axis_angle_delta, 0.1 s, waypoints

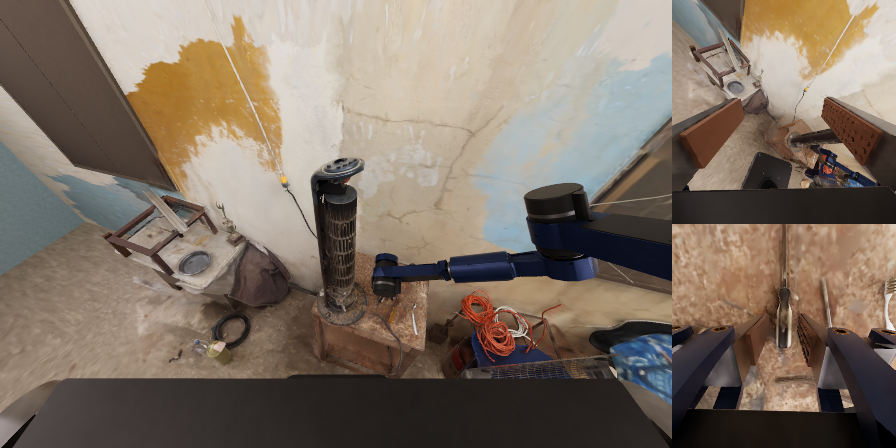R 470 -185 36, 21 -14 -97, -58 -82 -1, 29. L 288 489 792, 74 -7 -67, 33 -83 45, 75. Base. Camera 21 1 877, 71 0 -71, 0 -100 0

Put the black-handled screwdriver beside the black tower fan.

right position: 0.0 0.0 -0.1; rotation: -0.96 -0.14 -0.24 0.1; gripper: 3.1
left position: 0.0 0.0 -0.1; rotation: -0.87 0.46 0.16 0.4
base: 0.0 0.0 0.0
